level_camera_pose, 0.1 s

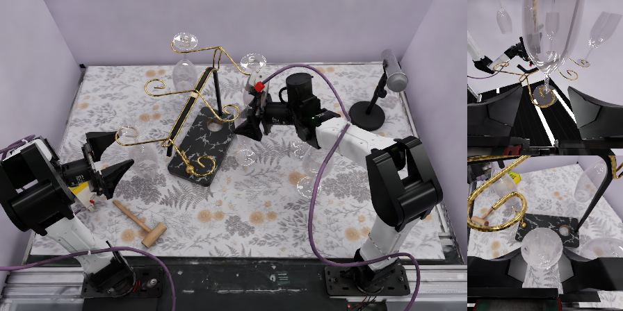R -1 753 562, -92 29 26, 27 1 96, 49. L -292 734 466, 88 18 44, -45 2 89, 91. Camera 940, -2 85 52, 100 2 0
R500688391408529526527501596049 L427683367588518544455502589091

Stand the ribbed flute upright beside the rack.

R499692391408529526527501596043 L427683367588518544455502589092
